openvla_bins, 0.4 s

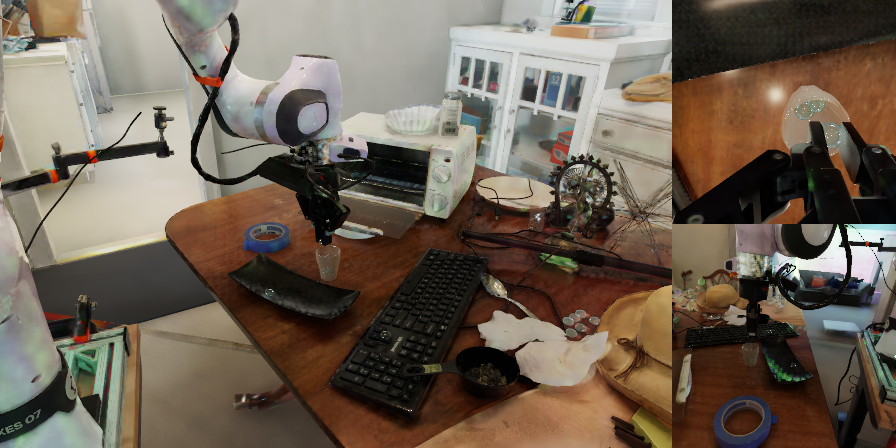R -25 26 909, 3 88 48, -69 -33 64, 17. Camera 542, -1 -89 -46

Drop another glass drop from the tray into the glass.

128 128 128 128 128 128 0
